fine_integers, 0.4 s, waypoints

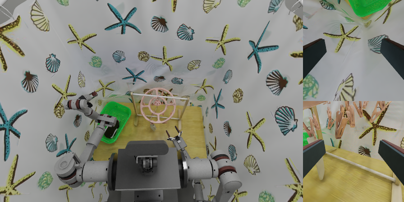R 374 -192 183, 91 41 0, 41 -91 5, 78. L 465 378 537, 59 0 -81, -50 78 -37, 78. Camera -95 -10 1450, 50 -2 -86, -2 -100 1
37372,-19237,18256,-19914,-4821,-20156,7820,46508,37836,53693,-8345,23866,-2711,7820

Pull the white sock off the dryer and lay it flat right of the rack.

34227,-14109,14814,-19585,-6052,-18157,7820,46507,37852,53691,-8361,23863,-2712,7820
